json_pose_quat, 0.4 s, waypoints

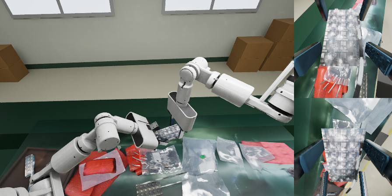R 472 -135 304, 0 0 -100, -93 -37 0, 72. L 442 -60 299, 27 -66 -70, -93 -37 -1, 78. Base. Camera 58 2 879, 75 1 -66, 0 -100 -1
{"right": {"position": [0.472, -0.135, 0.304], "rotation": [0.001, -0.828, 0.561, 0.001], "gripper": 0.072}, "left": {"position": [0.442, -0.060, 0.299], "rotation": [0.214, 0.763, -0.517, 0.323], "gripper": 0.078}, "base": [0.000, 0.000, 0.000]}

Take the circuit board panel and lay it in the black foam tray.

{"right": {"position": [0.472, -0.133, 0.304], "rotation": [0.002, -0.830, 0.558, 0.001], "gripper": 0.059}, "left": {"position": [0.441, -0.061, 0.299], "rotation": [0.214, 0.763, -0.518, 0.321], "gripper": 0.059}}
